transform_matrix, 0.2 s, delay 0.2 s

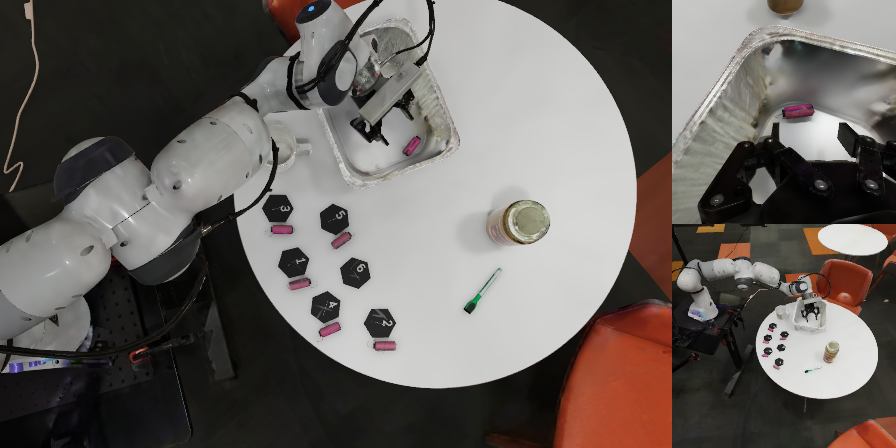R 774 190 66, 37 -52 -77, -87 -48 -9, 71. Camera 564 -71 1207, 2 9 -100, 96 -28 0
matrix: 0.325 -0.872 0.367 0.774 -0.707 -0.481 -0.518 0.190 0.628 -0.091 -0.773 0.066; gripper: 0.071

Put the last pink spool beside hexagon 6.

matrix: 0.342 -0.857 0.385 0.784 -0.708 -0.505 -0.494 0.183 0.618 -0.104 -0.779 0.053; gripper: 0.070
